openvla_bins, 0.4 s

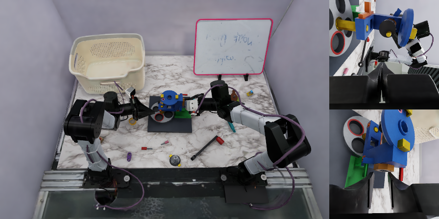R 104 -32 950, -86 -2 50, -10 -97 -20, 28. L -60 9 933, 96 -17 23, 8 -61 -79, 0. Camera 940, 1 -49 -87

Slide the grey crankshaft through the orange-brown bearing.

128 128 128 128 128 128 81 134 117 134 134 123 116 0
